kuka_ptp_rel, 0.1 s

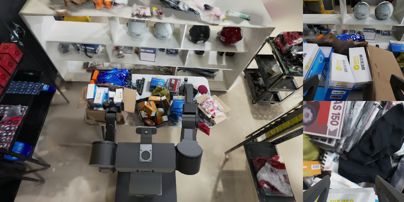R joints -52 12 6 -32 -11 6 66, 641 -310 190, 30 -1 -96, -2 -100 1, 62. L joints 3 -6 2 121 5 2 -53, 441 241 366, 94 3 -34, 3 -100 -2, 99. Camera -174 -9 1439, 50 -1 -87, 2 -100 2

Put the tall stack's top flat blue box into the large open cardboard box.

R: PTP_REL {A1 -0.12, A2 -0.17, A3 0.13, A4 0.29, A5 0.07, A6 0.00, A7 2.55}
R: GRIP(62.0)
